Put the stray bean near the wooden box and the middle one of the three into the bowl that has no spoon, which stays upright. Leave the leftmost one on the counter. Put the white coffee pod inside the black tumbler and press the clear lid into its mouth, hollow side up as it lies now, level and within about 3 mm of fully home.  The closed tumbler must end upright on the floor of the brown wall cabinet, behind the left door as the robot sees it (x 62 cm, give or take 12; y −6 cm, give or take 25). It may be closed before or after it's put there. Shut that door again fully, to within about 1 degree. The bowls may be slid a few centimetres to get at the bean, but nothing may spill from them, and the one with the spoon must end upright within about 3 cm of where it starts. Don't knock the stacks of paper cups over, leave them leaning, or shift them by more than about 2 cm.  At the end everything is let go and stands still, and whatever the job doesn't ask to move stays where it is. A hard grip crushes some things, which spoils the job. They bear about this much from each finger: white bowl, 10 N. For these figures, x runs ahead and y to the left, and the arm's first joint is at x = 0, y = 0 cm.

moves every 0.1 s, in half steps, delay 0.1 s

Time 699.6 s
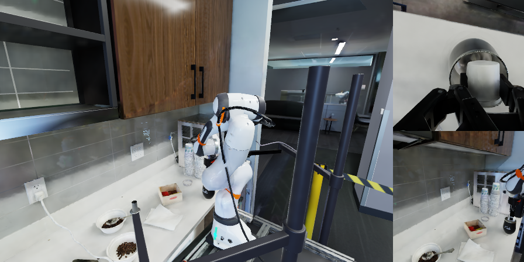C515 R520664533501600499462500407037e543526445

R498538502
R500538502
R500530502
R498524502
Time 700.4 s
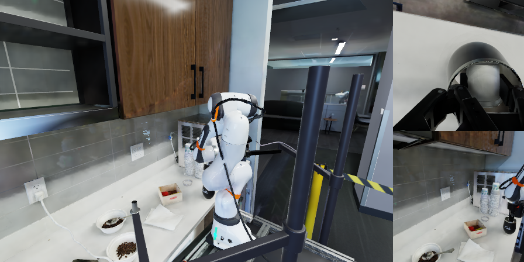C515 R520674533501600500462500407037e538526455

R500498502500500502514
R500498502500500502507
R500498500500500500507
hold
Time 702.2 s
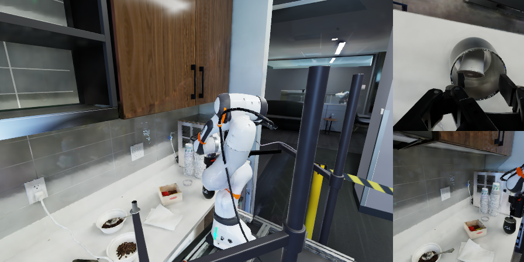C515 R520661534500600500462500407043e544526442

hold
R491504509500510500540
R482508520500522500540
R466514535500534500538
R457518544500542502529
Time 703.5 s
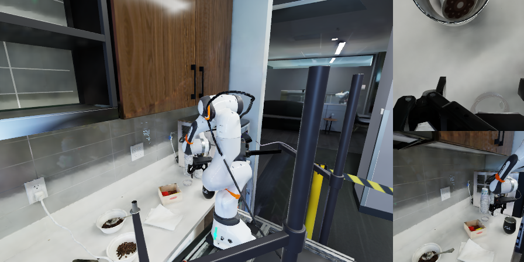C515 R499671557500600499406500467084e526530472

R455522550500548500500
R455522548500548500500
R457524548498548500500
R457524546498548500500
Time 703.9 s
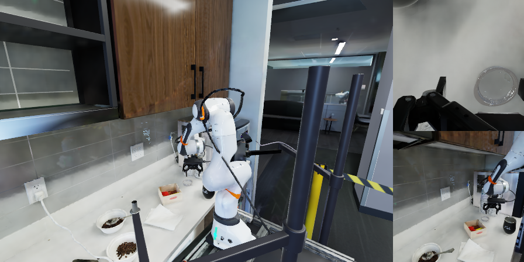C515 R490676567500600500400500503084e519535482

R461526544500540500500
R464528541500532500500
R473528529500516500500
R481528526
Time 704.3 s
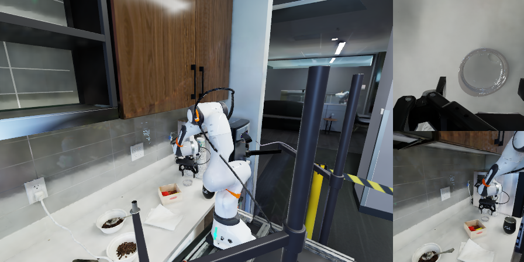C515 R482682575500600500404500529084e513541490

R493514511
R496502504
R498494498
R498496498
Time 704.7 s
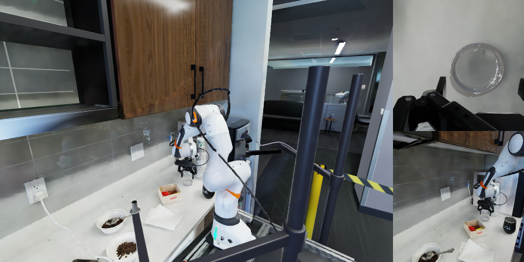C515 R481685578500600500405500530084e510544494

R498496498
hold
hold
hold
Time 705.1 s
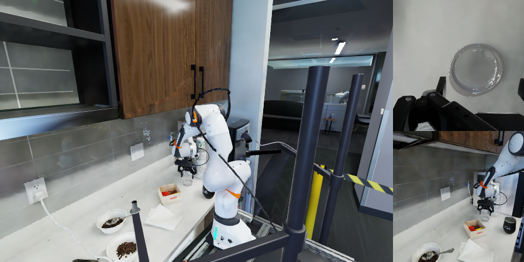C515 R480685578500600500405500530084e510544494

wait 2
R503516494
R503534490
R501538494
R498532500
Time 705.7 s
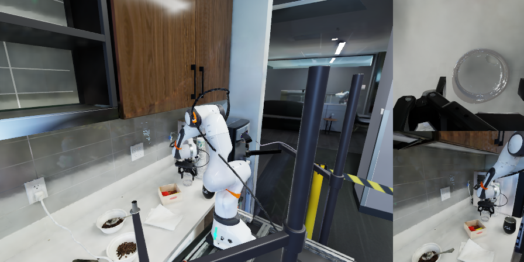C515 R481688576500600499405500530084e510545494

R498520502
R498518504
R498514504
R498506504
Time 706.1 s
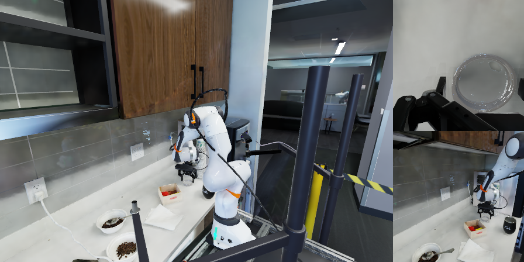C515 R481692576500600500405500530084e508547496

R500504500
R500504500
R500504502
R500504502
R500504502
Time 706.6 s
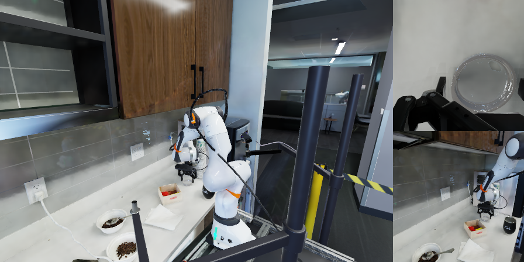C515 R481693576500600500405500530084e508547497

R500504500
R500504500500500500460
R500504500500500500460
R502506500500500500460
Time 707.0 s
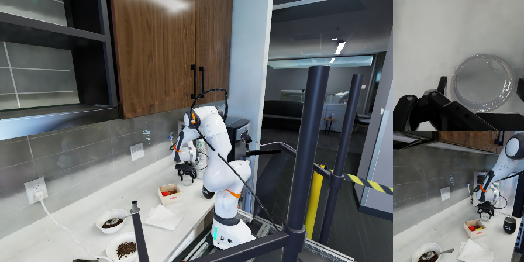C515 R480692576499600500405499530077e508547496

R507508495498500500460
R503510494498500500460
R500498498500500500460
R500502498500500500460
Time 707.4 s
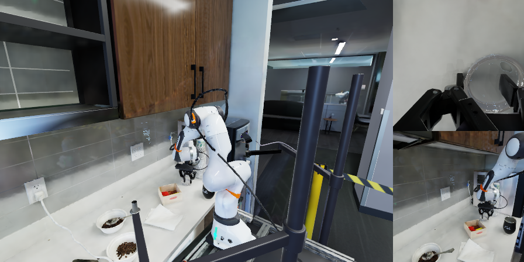C515 R481692576499600499405500530036e509547496

R498502498500500500464
R498504496500500500473
R500506496500500498482
R500506496500500498491
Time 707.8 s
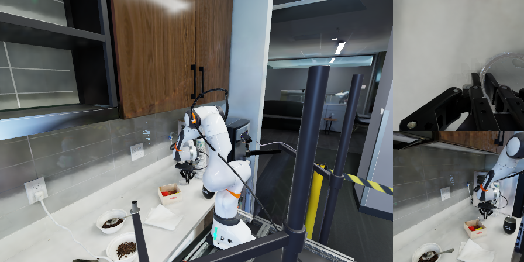C515 R481691577499600500405499530009e509546496

R500506496500500498492
R500506496500500500492
R500506496500500500492
R500504496500500500540
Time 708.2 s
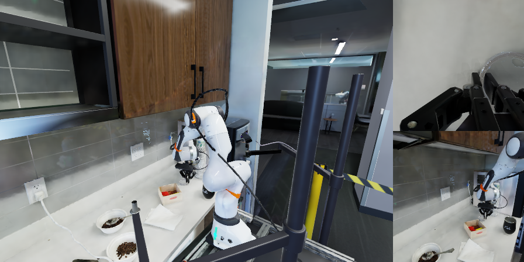C515 R481691577499600500405499530008e509546496

R500500496500500500540
R496486496500502500540
R492470499500504500540
R478470504500520500540
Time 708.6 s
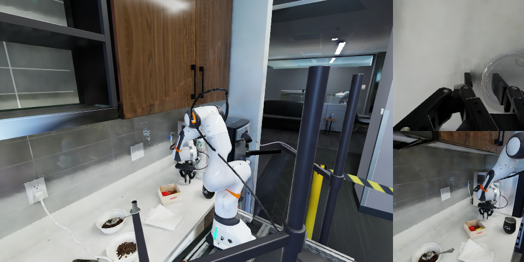C515 R480690576499600500405499531035e508546496

R467480509498534498540
R461496510498534498540
R465498513500530500531
R485496509500516500523
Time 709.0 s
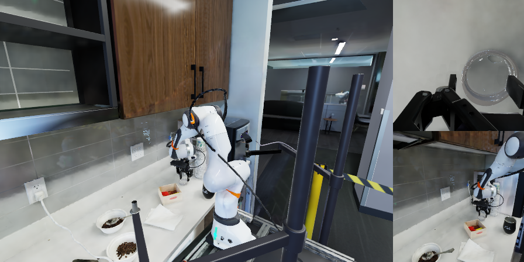C515 R473687578499600499415500552069e506546494

R498496502500504500514
R502498500500500498506
hold
hold
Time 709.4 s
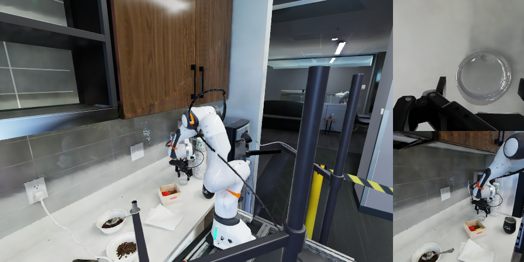C515 R473687578500600499416500554084e505547494

hold
hold
hold
hold
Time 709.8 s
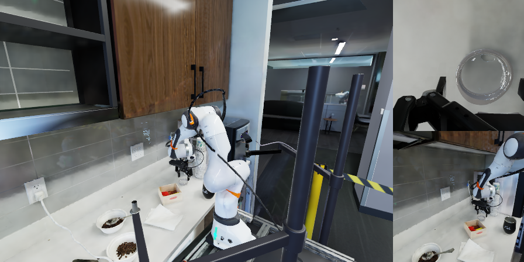C515 R473687579500600500416500554084e505547495

hold
R496502504
R491506505
R489510507
R493510505
R496510504
R498512500
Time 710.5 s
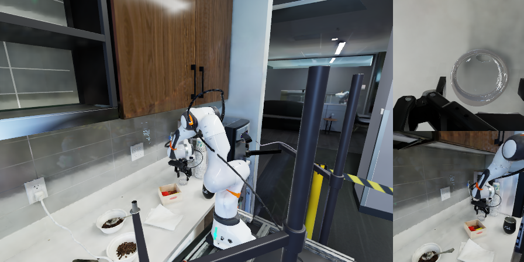C515 R472688579500600500416500554084e504548495

R498512500
R498514502
R498514502
R498512502
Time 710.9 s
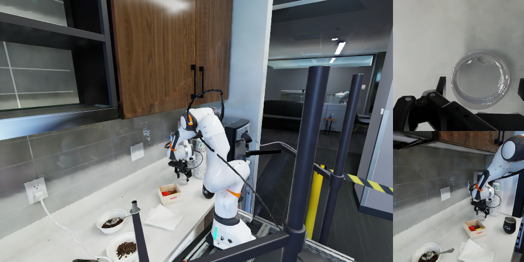C515 R472690579501600500416501554084e504549496

R498512502
R498512502
R498512502
R498508504
